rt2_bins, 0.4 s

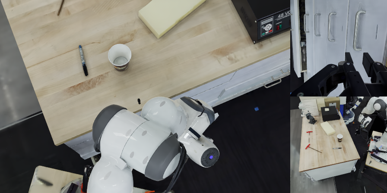R 396 -123 -21, 37 40 -84, 66 53 54, 24. Camera 92 -89 1525, 25 6 -97, 23 -97 0

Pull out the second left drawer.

0 139 144 49 130 127 125 185
